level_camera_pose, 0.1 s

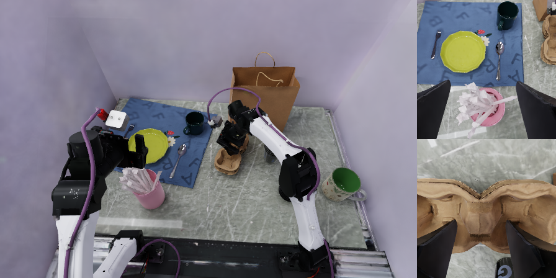R 102 853 537, -38 91 15, 38 0 93, 65. L -230 587 370, 20 43 88, 98 0 -22, 87. Camera 935, 0 83 56, 100 0 0
R525713384462591515538500593065 L442647343520543588598500478087

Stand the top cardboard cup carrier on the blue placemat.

R525719384462591516538500592065
